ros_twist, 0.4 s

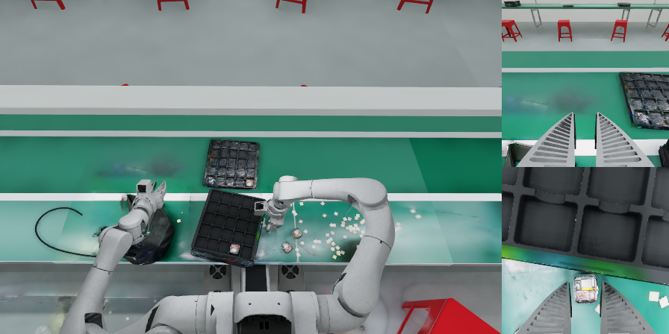R 420 -71 24, 0 8 -100, 100 -5 -1, 46. L 545 414 195, 82 -1 -58, -1 -100 0, 30. Camera -94 34 1341, 54 -1 -84, -1 -100 1

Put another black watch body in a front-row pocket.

right_twist: {linear: {x: 0.001, y: 0.000, z: -0.002}, angular: {x: 0.02, y: -0.01, z: -0.03}}
right_gripper: {position: 0.040}
left_twist: {linear: {x: 0.000, y: 0.000, z: 0.000}, angular: {x: 0.00, y: 0.00, z: 0.00}}
left_gripper: {position: 0.031}
